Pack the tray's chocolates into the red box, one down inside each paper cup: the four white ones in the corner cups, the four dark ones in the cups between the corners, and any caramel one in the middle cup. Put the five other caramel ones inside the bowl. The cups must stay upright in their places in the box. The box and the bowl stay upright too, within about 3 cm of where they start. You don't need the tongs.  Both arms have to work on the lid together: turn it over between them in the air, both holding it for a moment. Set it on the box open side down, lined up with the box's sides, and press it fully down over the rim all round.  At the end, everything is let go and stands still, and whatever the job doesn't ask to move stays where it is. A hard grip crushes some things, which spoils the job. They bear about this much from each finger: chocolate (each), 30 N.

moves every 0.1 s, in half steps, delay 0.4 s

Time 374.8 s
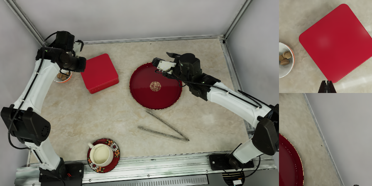C567 R535671367458545579536429560058 L432685365507592538598499482000

R582498449474524522500 L535560518486504505500
R582498447474526522500 L533562516486504505500
R580502449476526522500 L529558512486504505500
R582502447476528522500 L522562504488504505500
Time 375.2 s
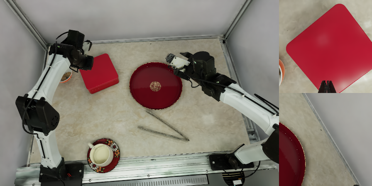C567 R549669364464551578549439562058 L438694372508594533598499479000

R584504446476528522500 L515564493490502505500
R578506449476526522500 L509556489492502503500
R580508445474526522500 L509550489494502504500
R578512441474528522500 L509540491494502504500
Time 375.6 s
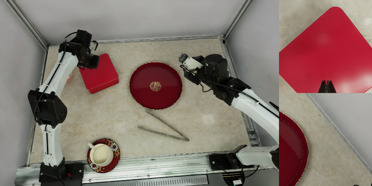C567 R561669358470556577561449560058 L442702376508595530597499477000

R568516443475524520500 L509532493
R565520432474528522500 L509534491
R561524426476530524500 L507540486494502504500
R551526431478526523500 L507542482494502504500
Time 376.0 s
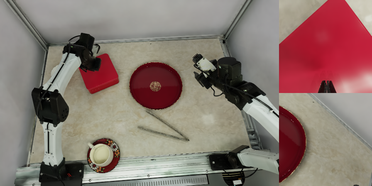C567 R573669353477561576573460555058 L442707376507596528597499477000

R551528427478528523500 L507542482494502504500
R553528427478530523500 L507534482496502504500
R545530435479528521500 L507524486
R549530431479530521500 L507522486
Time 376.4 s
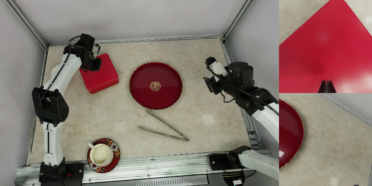C567 R583671344482566573583471547058 L442710376507596528597499477000

R545528433479528521500 L507526480496502504500
R545532433479528521500 L505528478494502504500
R532526448483520517500 L506528476492502503500
R523526455485518515500 L506528476490502503500
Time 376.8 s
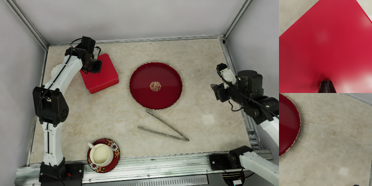C567 R590673336486570570591481537058 L442712376508595529597499477000

R519526459485514513500 L506528474490502505500
R519526461485514513500 L506528474490502505500
R519520463487512513500 L506528474490502505500
R514516467489510511500 L504528474490500503500
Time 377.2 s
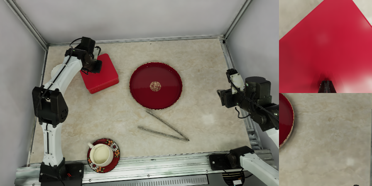C567 R597675330490573568596489527058 L442712377508595531597499477000

R512518469489510509500 L504528474488500503500
R510518471491508509500 L504528474488502503500
R510518471491508509500 L504528474488502503500
R510518473491508509500 L504528474488502503500
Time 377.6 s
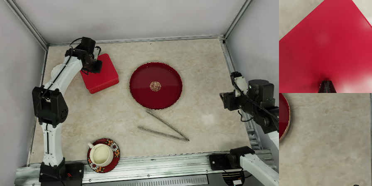C567 R600676326491575565598494521058 L442712377507595531597500477000

R505514478493506508500 L504528474488500503500
R501514482493504508500 L504528474488500503500
R499514486494502506500 L504528474488500503500
R499512486494502506500 L504528474488502503500
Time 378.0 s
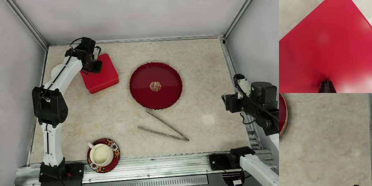C567 R602677324492577564598496517058 L442712377508595531597500477000

R499512488496502506500 L504528474488502503500
R499510488496502506500 L504528474488502503500
R499510490 L504528474488500503500
R499504492 L504528474488500503500
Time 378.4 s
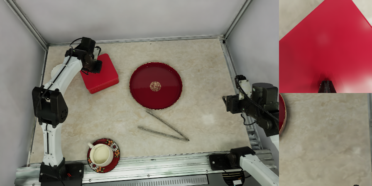C567 R602678323492577563599497516058 L442712377508595531597500477000

R498502496 L504528474488502503500
L504528474488502503500
L504528474488500503500
L504528474488500503500
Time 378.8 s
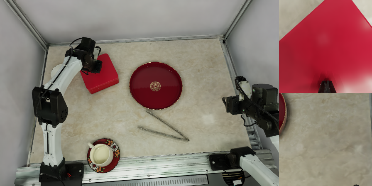C567 R602679321491578562599499515058 L442712377507595531597500477000

L504514474488500503500
L504502474488502503500
L504468472488500503540
L502434472488500503540
L490402463494498502540
L479386460502496500522
L462394439504494500517
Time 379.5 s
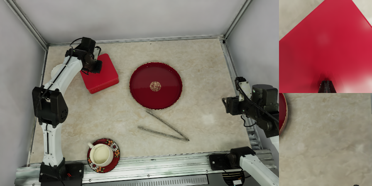C567 R602679321491578562599500515058 L442712376507595530597500477010

L451382430510492499507
L443374428516490497500
L436374433520488495500
L438396434520488495500
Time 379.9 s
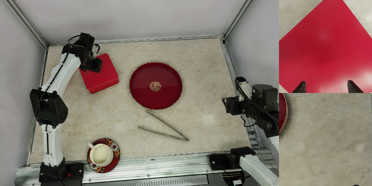C567 R602679321491578562599500515058 L441702371506596527597500477060

L444416434520488497500
L463442455516492497500
L467446458518492497500
L465444457520492497500
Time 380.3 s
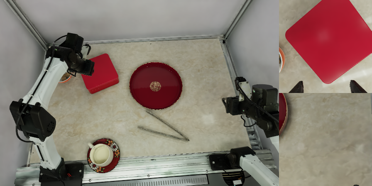C567 R602679321491578562599500515058 L433686359506594532598500481060

L465454459516492497500
L461446451518490497500
L461444449522490498500
L469462454516492499500
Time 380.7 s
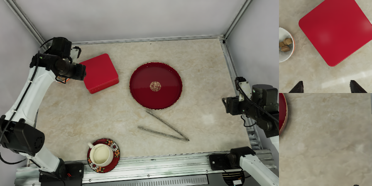C567 R602679321491578562599500515058 L429681350506593536599500484060

L468466448518492497500
L468468446520490497500
L461480429520490497500
L461476423522488498500
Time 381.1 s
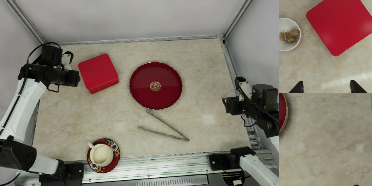C567 R602679321491578562599500515058 L424676340505591541599500487060

L471472454520492499500
L475482458520492499500
L475496456518492499500
L479508462512492499500
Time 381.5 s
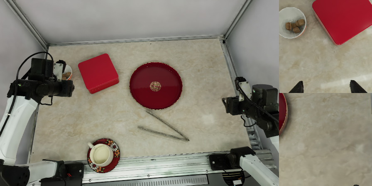C567 R602679321491578562599500515058 L419675328504589546600500491060

L479502460516492499500
L482496473518492499500
L480508467514492499500
L483500479512494501500
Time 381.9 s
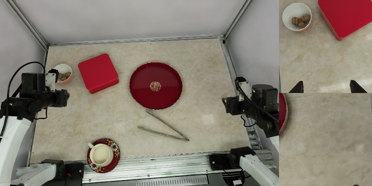C567 R602679321491578562599500515058 L416676319502586551600500494060

L487494487514494501500
L488496493512494501500
L489500489510494499500
L489496491510494499500
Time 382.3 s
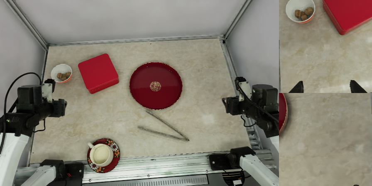C567 R602679321491578562599500515058 L414678312501583555600500497060

L486494493512494499500
L488496493510496501500
L488498493510496501500
L490496495510496501500
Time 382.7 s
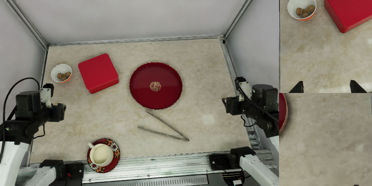C567 R602679321491578562599500515058 L413679309501582557600500498060

L492494501508496501500
L494490506508498501500
L493490510506498500500
L493490510506498500500
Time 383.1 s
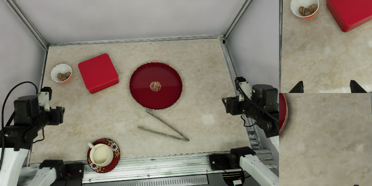C567 R602679321491578562599500515058 L412680307500581559600500499060

L493490510506498500500
L495490510506498500500
L497490510506498500500
L497492508
L498494506
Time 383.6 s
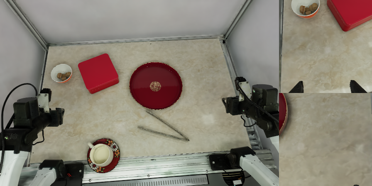C567 R602679321491578562599500515058 L412680306500580559600500500060

L500496502
hold
hold
hold
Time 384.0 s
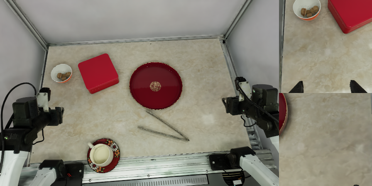C567 R602679321491578562599500515058 L411679307499579561600501501060

hold
hold
hold
hold
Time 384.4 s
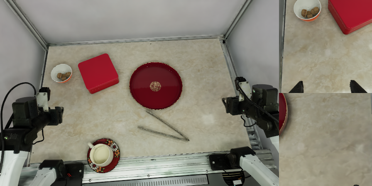C567 R602679321491578562599500515058 L411679308499579561600501501060

hold
hold
hold
hold
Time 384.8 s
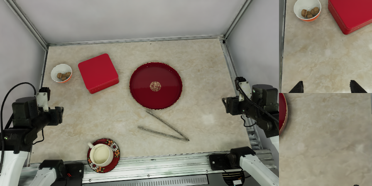C567 R602679321491578562599500515058 L411679308499579562600501501060

hold
hold
hold
hold
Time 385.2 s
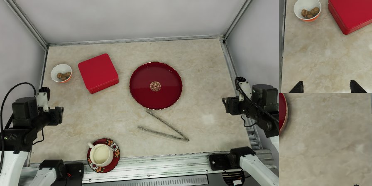C567 R602679321491578562599500515058 L411679308499579562600500501060

done
